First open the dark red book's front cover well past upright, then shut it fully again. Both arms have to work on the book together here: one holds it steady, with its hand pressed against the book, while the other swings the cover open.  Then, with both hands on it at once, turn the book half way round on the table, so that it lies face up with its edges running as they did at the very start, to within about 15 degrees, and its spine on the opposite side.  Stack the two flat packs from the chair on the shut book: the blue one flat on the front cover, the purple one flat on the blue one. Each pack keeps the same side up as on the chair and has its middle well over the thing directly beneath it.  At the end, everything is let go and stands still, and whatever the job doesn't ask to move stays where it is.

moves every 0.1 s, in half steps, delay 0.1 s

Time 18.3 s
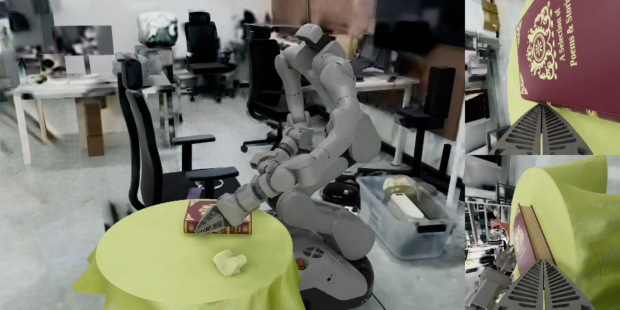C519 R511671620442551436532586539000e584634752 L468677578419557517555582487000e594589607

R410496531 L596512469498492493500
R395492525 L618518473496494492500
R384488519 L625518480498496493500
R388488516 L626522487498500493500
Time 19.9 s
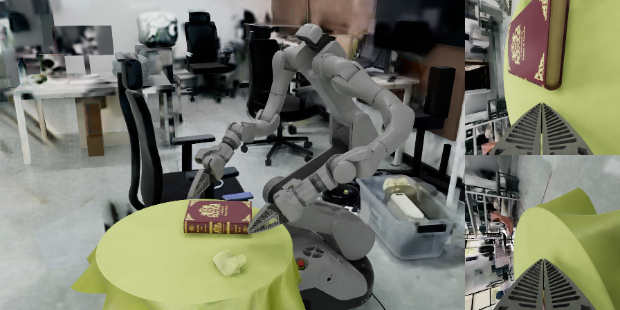C519 R463670627452551428526586544000e548638758 L507674569417555493555584502000e641589619

R455492454500468504500 L538520514501458498500
R463494438499464504500 L536514513500456500500
R475500435499468502500 L531508526501456503500
R487506438502472501500 L525510541500456504500
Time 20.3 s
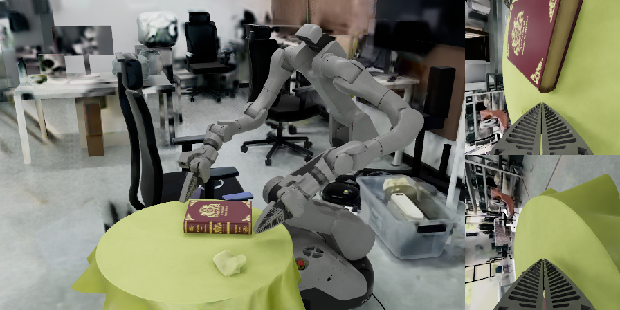C519 R456670618468550419515587548000e533631754 L511676570421554471552584517000e654597630

R501510451502482501500 L515504563498458506500
R505512468500490500500 L510498578496460505500
R508510484 L504492576496466505500
R506508496 L502490565498472506500
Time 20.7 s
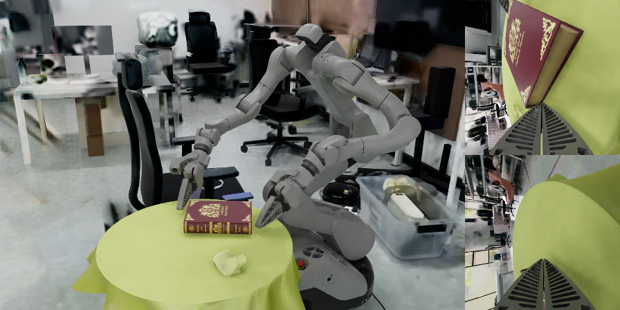C519 R455673610477551417510586550000e525622746 L513679583431552450544585528000e657609640

R507502498 L503492537499484504500
R506502500 L503494516499490504500
R504502500 L505498504
R504506500 L503496499
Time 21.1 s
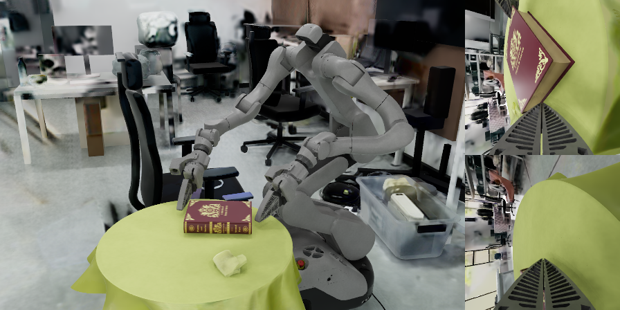C519 R455673610477550417509586549000e525622746 L513679590435550443539586532000e654615644

R506504500 L502494494
R507500498 L502494494
R504502500 L501494496
R502504501 L501496496
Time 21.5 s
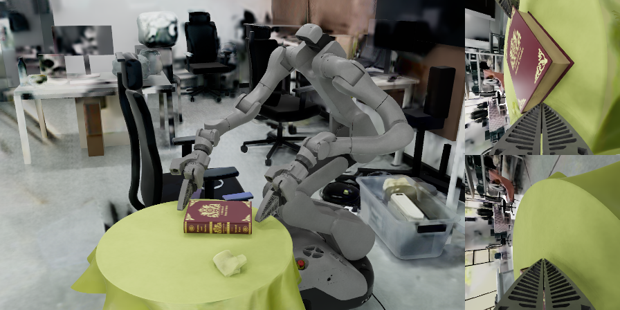C519 R456673610478550416509586549000e525622746 L513678590435550442539587532000e654616644

hold
hold
hold
R503504497501502498500 L497502503
R508508495 L492504505
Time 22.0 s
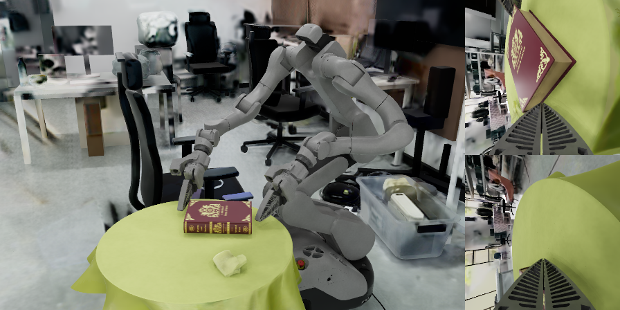C519 R456674610478550417510586550000e525622746 L513678590435550442538587532000e653616644

R508512496500506500500 L487506501
R506516500502506501500 L486508497
R509512512503506499500 L490504481
R509508522 L492502469
